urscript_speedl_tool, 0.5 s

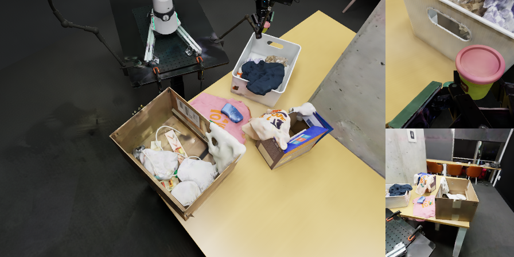R 441 1084 1268, 13 61 -78, -98 -3 -19, 43. Camera 1221, 0 89 46, 100 0 0

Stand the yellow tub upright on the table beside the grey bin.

speedl(in_tool([-0.056, -0.046, 0.149, 0.07, 0.10, -0.04]), a=5)
rq_move(249)
